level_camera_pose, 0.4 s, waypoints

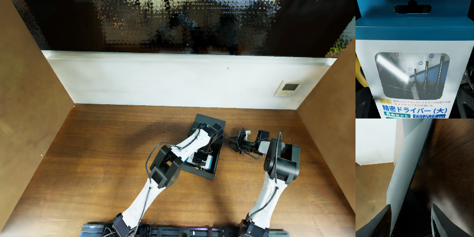R 307 853 516, -83 29 47, 23 96 -18, 42. L 135 848 402, -1 100 -1, 34 1 94, 89. Camera 901, 1 78 62, 100 -2 0
R577713379417529547523596482042 L534712351499600499534501594089

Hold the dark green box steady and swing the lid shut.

L534701351498600499534501594090
